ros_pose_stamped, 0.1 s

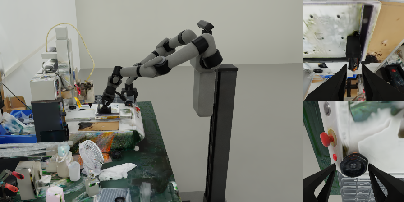R 427 -280 171, -1 0 -100, 100 0 -1, 67. L 587 -41 237, 38 0 -92, 1 100 1, 30. Camera 496 1797 933, -10 -93 -34, -99 11 0
right_pose: {position: {x: 0.4266, y: -0.2804, z: 0.1712}, orientation: {x: -0.707, y: -0.707, z: 0.004, w: 0.004}}
right_gripper: {position: 0.0674}
left_pose: {position: {x: 0.5875, y: -0.0408, z: 0.2367}, orientation: {x: 0.003, y: 0.981, z: 0.003, w: 0.194}}
left_gripper: {position: 0.0298}

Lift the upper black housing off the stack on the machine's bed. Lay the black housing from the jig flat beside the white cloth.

right_pose: {position: {x: 0.4294, y: -0.2805, z: 0.1711}, orientation: {x: -0.708, y: -0.707, z: -0.001, w: -0.001}}
right_gripper: {position: 0.0682}
left_pose: {position: {x: 0.5883, y: -0.0411, z: 0.2369}, orientation: {x: 0.000, y: 0.981, z: 0.002, w: 0.195}}
left_gripper: {position: 0.0293}
